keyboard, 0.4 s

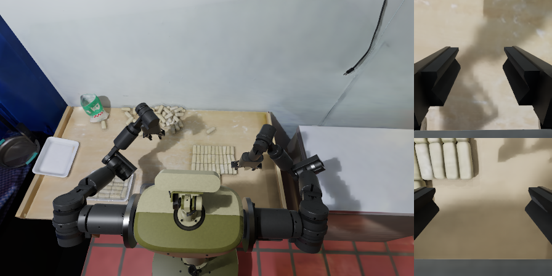R 224 1088 512, -2 98 18, 100 2 -2, 78. L -269 1084 700, -2 98 20, 99 -1 12, 42. Camera 1218, 2 84 54, 100 -2 0

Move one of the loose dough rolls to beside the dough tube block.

R> a70 f8 s20 i4 q1 L> d55 f13 w62 i4 q2 z2
